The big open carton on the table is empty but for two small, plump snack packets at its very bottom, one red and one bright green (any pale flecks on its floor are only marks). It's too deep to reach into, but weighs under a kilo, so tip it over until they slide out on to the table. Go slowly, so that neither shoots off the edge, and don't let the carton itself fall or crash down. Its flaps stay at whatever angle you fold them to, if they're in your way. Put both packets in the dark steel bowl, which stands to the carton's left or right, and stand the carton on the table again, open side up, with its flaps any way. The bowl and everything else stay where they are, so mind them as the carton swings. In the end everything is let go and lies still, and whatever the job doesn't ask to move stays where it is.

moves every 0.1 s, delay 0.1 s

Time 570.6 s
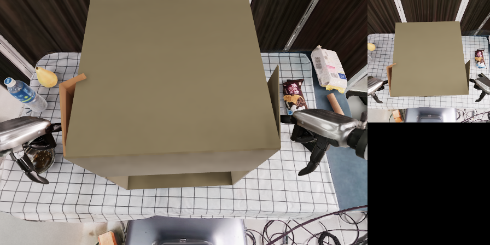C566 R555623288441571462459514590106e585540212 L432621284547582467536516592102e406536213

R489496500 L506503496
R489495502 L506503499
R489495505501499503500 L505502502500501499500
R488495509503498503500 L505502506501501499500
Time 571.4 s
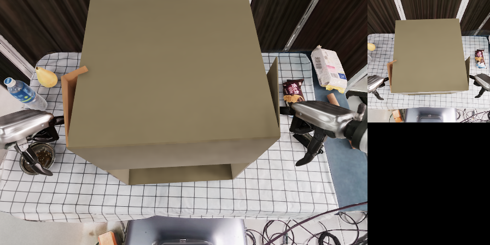C566 R555623294442574466461511591105e585541215 L433622290546584471535513593102e406536217

R488497514503498504500 L504504513502501499500
R488497515503498503500 L504503513502500499500
R488497515503498503500 L504503513502500499500
R488496509502498503500 L505503507
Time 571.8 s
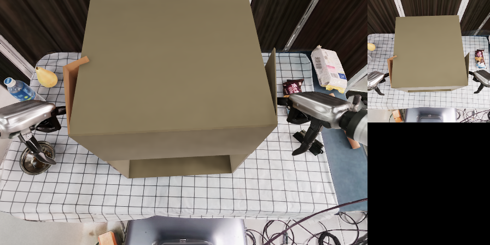C566 R555623300441575469460507592105e586542219 L433622296546585475535509593102e407538221

R488496507502498503500 L505503506501501499500
R488496508502498503500 L504502507
R488496509502499504500 L505502507501500499500
R489496506502498503500 L505502503
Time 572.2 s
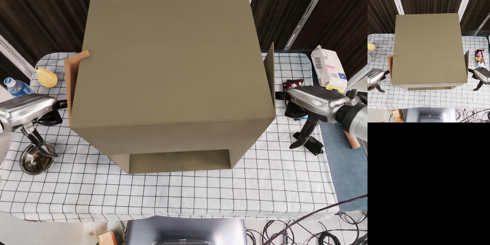C566 R555624304441576471461505592105e586543222 L432623300545586477534507594102e407539224

R489495505501498503500 L505502503
R489495506502498503500 L505502504501501499500
R489496507502498503500 L505502505
R489496507502498504500 L505502505
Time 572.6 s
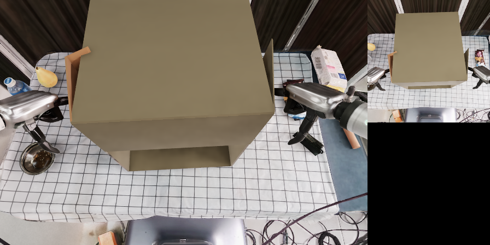C566 R555624306441576472461503592105e586544223 L432623302545587479534505594102e407539225

R489495504501498503500 L505502503
R489495500500498503500 L505502499
R489494499501498503500 L505502498
R489494499501498503500 L505501498
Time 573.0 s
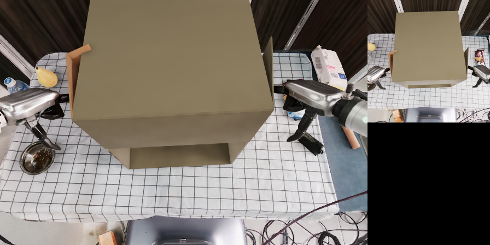C566 R555625308441576473461502592105e586545225 L432623304545587479534505594102e407540226

R489494499501498503500 L505501498
R489494499501498503500 L505501498
R489494499500498503500 L505501498
R489494499500498503500 L505501498
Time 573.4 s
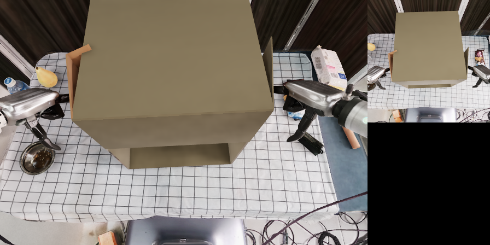C566 R555625308441576473461502592105e586545225 L432623304545587479534505594102e407540226

R489494500501497503500 L505501498
R489494500501497503500 L505501498
R489494499501498503500 L505501498
R489494499501498503500 L505501498
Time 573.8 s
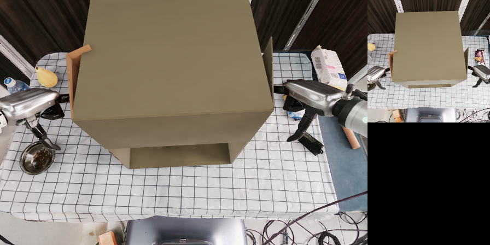C566 R555625308441576473461502592105e586545225 L432624304545587479534505594102e407540227

R489493499500498503500 L505501498
R489493499500498503500 L505501498
R489494499501497502500 L505501498
R489494499501497503500 L505501498
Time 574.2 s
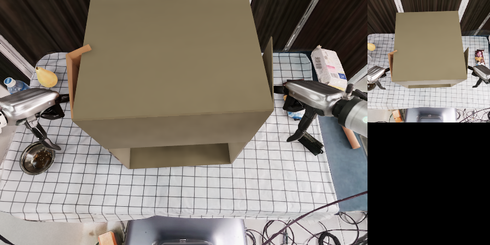C566 R555625308441576473461502592105e586545225 L432624304545587479534505594102e407540227

R489494499501498503500 L505501498
R489498500506496504500 L504504498505503498500
R490502500510494505500 L503508499510505497500
R489505498510495507500 L504510497510504494500
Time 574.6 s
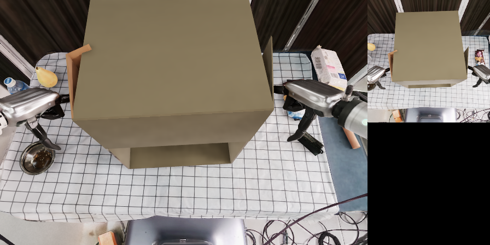C566 R555626308443578476458497591105e588546225 L432624304544588483537499593102e406541227

R489507497510494507500 L504510496510505494500
R489508494510494507500 L505511494510505495500
R489509492510493506500 L505511493510506496500
R490508488509492506500 L505509489509507495500
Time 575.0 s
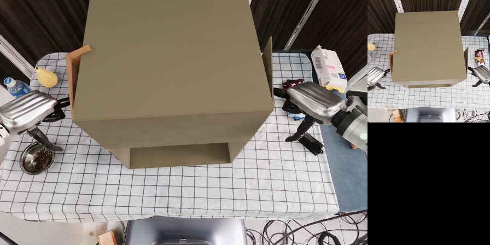C566 R556628309440579487454480586105e593551227 L431627305547588496542481589102e400547230

R490507485509491505500 L505508486508508495500
R490504482504493503500 L506506482503506497500
R490502479499495503500 L506503480499504498500
R490501476498494501500 L506502477497504499500
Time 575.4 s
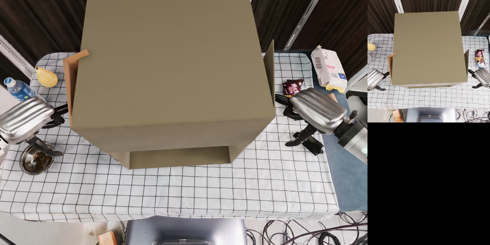C566 R556629306437578492451469581105e596556228 L431628302551586503546470584102e396552232

R491500475498494501500 L506502476497504499500
R490501480498495501500 L506503482498504499500
R490502482498495501500 L506503484498504500500
R490502481498495500500 L506503483498504500500
